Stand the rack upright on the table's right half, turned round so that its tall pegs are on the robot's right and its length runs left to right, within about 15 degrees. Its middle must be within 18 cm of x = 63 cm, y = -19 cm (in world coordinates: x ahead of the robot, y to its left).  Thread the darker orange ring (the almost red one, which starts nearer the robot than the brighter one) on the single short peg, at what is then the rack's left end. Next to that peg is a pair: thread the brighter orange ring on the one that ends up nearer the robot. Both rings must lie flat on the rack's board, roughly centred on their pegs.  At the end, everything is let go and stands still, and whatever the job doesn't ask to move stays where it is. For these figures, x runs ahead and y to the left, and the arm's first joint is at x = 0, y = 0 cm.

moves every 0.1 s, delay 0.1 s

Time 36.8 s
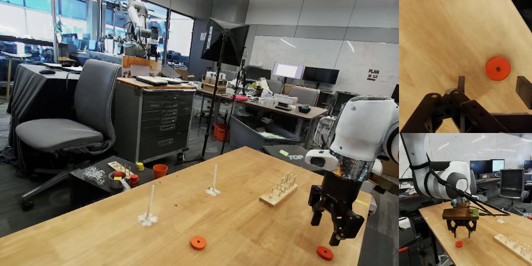C518 R593595362501600497514497401063e652436341

R505498491503503501500
R504498492503502501500
R503497494503501501500
R503498495503501501500
R503498496503501501500
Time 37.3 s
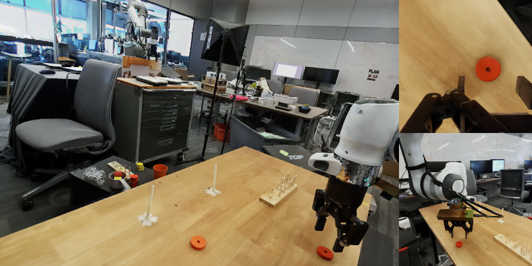C518 R593595360501600498511497401063e651435340

R503498497
R503497498
R502497500
R502497500
R502496501
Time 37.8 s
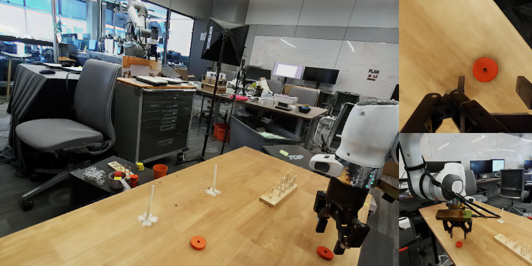C518 R594596359501600498509498400063e650435339

R502496500
R503497500
R502497500
R502498500
hold
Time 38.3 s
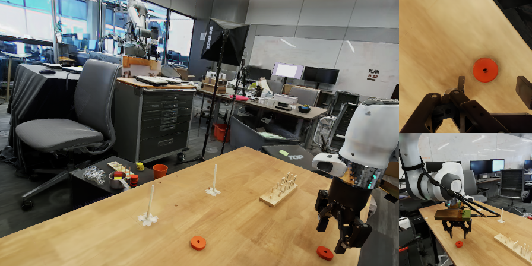C518 R594595359500600500510500401063e650434338

hold
hold
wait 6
R500506500
R500511500
R500516500
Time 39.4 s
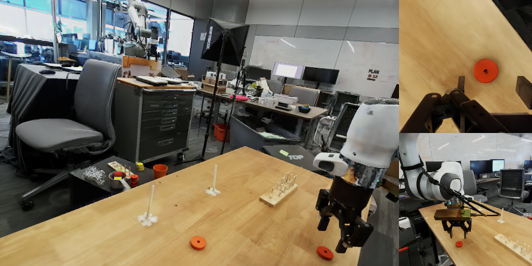C518 R595595359500600501510501401063e649435338

R499518499
R497518500
R495517502
R494513503
R494513503
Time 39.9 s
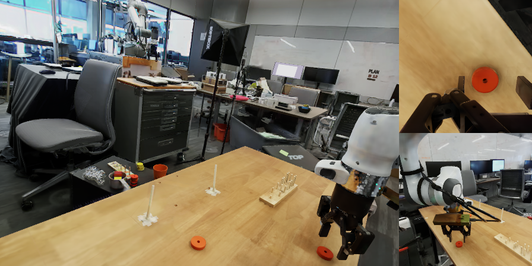C518 R596599359500600501510501401063e647437341

R494513503
R494514503
R494512502
R494510502
R494507502
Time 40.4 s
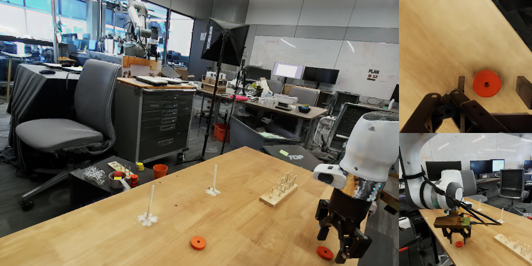C518 R596602359500600500510500401063e645439343

R495506503
R495505503
R495505503
R496504502
R497503501
